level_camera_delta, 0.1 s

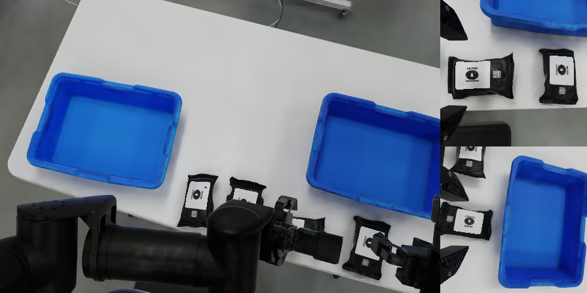R 335 830 72, 7 92 38, 99 -1 -15, 61. L 141 913 106, 34 93 13, -23 21 -95, 85. Camera 1013, 0 95 30, 100 0 0

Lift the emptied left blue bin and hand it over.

R494498501502494499499 L484484509500496498501
